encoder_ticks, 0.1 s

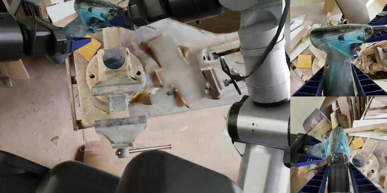R joints -103 -20 29 -54 -96 90 -82, 406 167 358, -8 73 -67, 76 -40 -52, 47. L joints 5 73 48 -135 102 72 56, 350 245 319, 64 -50 -59, -26 -86 44, 57. Camera 129 63 859, 25 -2 -97, 34 -93 11
880,1822,2374,1431,955,3074,1115,47,2110,2879,2599,508,3210,2869,2690,57

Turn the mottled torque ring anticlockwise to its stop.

873,1793,2414,1329,985,3047,1056,40,2111,2878,2599,506,3212,2868,2690,15
